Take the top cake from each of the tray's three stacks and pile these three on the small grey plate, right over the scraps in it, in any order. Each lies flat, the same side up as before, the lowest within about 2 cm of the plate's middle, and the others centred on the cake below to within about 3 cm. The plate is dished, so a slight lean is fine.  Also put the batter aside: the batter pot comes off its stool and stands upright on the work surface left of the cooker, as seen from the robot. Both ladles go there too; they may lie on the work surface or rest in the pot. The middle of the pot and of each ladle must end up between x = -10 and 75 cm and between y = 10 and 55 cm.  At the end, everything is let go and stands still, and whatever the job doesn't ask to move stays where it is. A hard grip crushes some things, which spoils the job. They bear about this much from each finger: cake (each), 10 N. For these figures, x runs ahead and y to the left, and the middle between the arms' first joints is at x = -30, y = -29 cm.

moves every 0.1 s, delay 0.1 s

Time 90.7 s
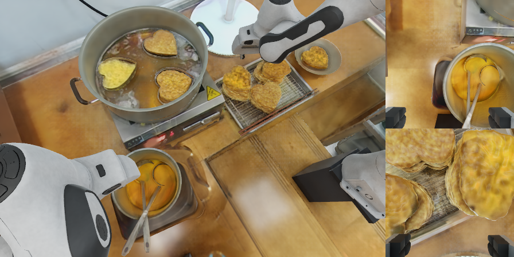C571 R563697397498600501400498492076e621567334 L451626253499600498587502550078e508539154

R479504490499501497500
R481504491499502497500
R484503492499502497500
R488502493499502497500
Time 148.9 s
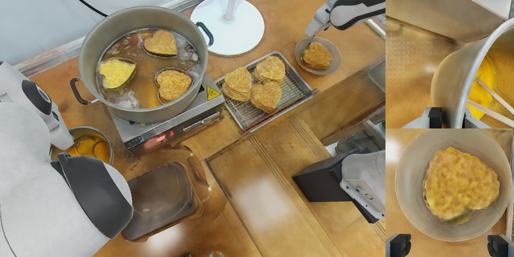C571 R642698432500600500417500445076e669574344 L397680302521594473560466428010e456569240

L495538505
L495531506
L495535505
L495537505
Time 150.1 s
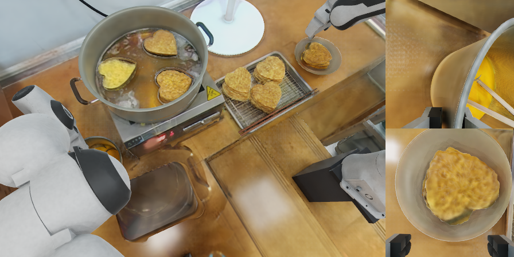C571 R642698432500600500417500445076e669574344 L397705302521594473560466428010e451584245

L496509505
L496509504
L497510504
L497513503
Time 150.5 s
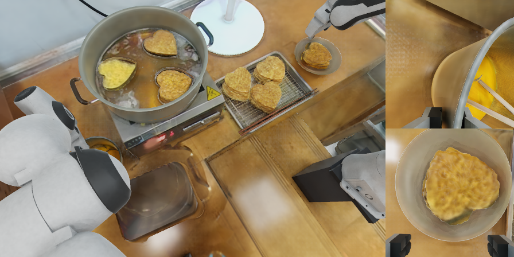C571 R642698432500600500417500445076e669574344 L397707302521594473560466428009e451585246

L497515503
L498515503
L498513503
L498511503
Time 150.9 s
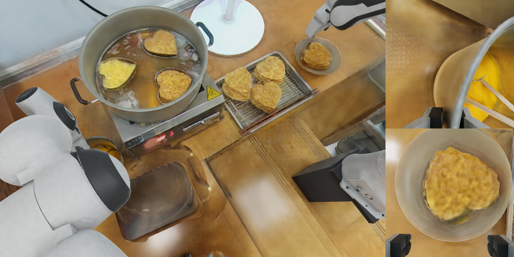C571 R642698432500600500417500445076e669574344 L397709302521594473560465428008e450587246

L498508502
L497507502
L497507502
L497507502
L498506502
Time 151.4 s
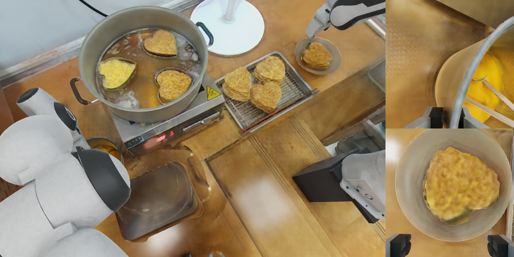C571 R642698432500600500417500445076e669574344 L397709303521594473560465428008e450588246

L499505502
L499503501
hold
hold
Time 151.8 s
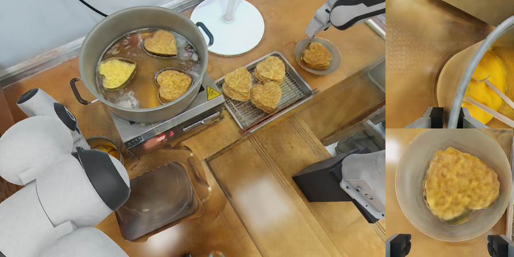C571 R642698432500600500417500445076e669574344 L396710303521594473560466428007e450589246

hold
L500501500500500499531
L500501500500500499531
L500501500500500500527
L501502499500500500506
L502502498
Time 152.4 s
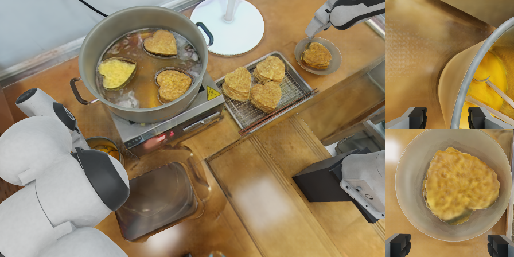C571 R642698432500600500417500445076e669574344 L396710304522594474560466427039e449589246

L502502498
L501501498
L500495500
L498488502
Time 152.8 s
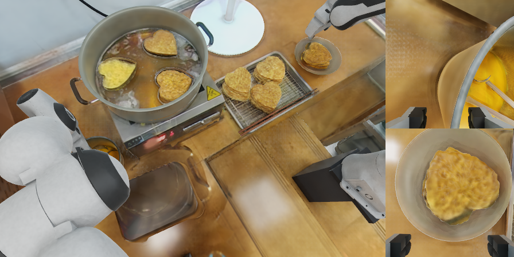C571 R642698432500600500417500445076e669574344 L396711303522594474560466427039e449589246

L496475505
L494464508
L493453508
L493448507
L494444504
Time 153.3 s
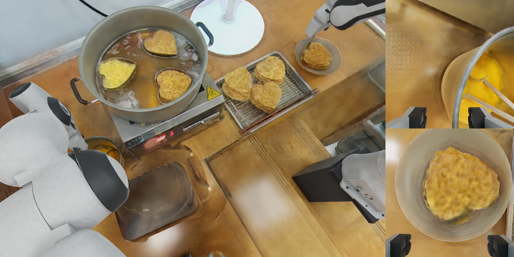C571 R642698432500600500417500445076e669574344 L394702307522594475560467427039e450586245

L495442501
L497441498
L498440495497501501500
L499450493497501501500
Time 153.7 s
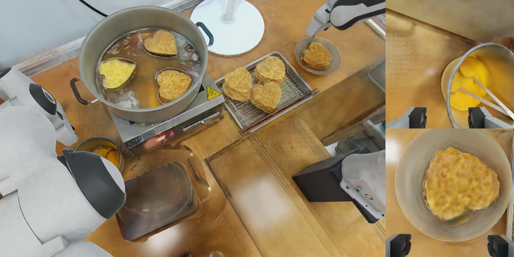C571 R642698432500600500417500445076e669574344 L393686309523594476559467427039e451580243

L500460492497500502500
L501476492497500502500
L501487491496500502500
L502494490496500502500
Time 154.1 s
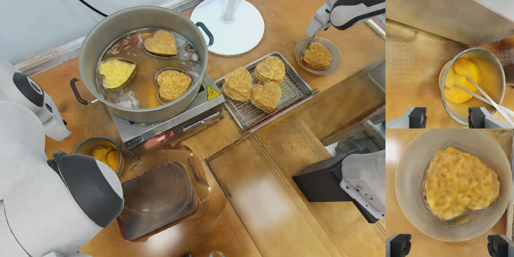C571 R642698432500600500417500445076e669574344 L392677310523594476559467426039e452575241

L502496491496500502500
L501496491497500502500
L501496491497500502500
L502495493497499502500
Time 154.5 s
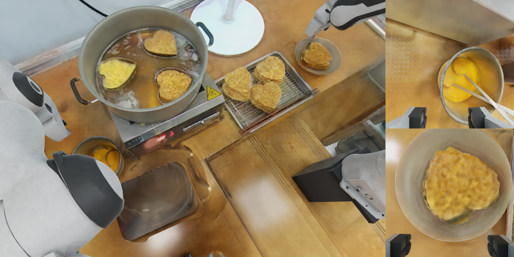C571 R642698432500600500417500445076e669574344 L392677309523594475559466426039e452575241

L503495494
L503495496
L503496498
L502498500
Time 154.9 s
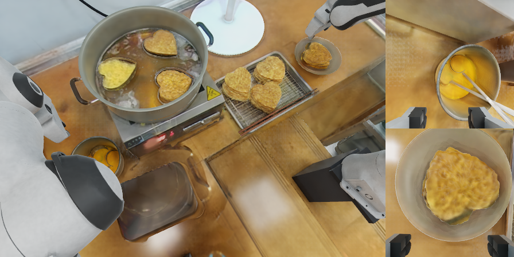C571 R642698432500600500417500445076e669574344 L392676307522594473560465428039e452574240

hold
hold
L499502501
L498502501
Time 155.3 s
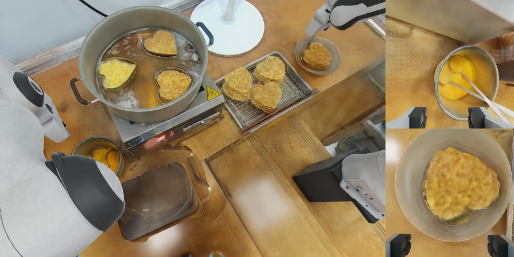C571 R642698432500600500417500445076e669574344 L393676307522594473560465428039e453573240

L498502501
L498502501
L499502501
L499502502
L499502502
L499502502
L499502502
L499502502
L499502502
L499501502
L499501502
L499500502
L499500502
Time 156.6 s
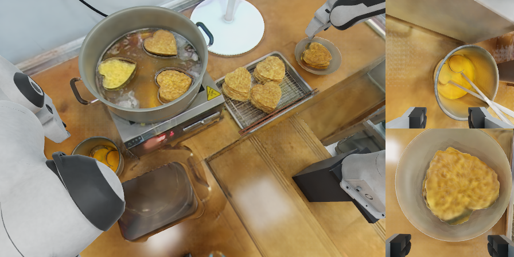C571 R642698432500600500417500445076e669574344 L393676307522594473560465428039e453573240

L499500502
L499500502
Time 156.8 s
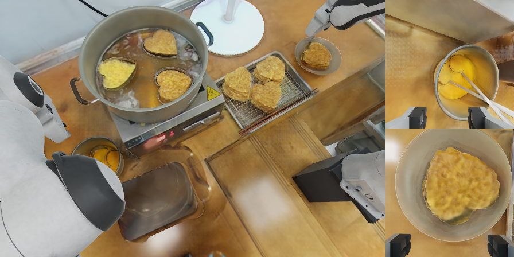C571 R642698432500600500417500445076e669574344 L393676307522594473560465428039e453573240

done
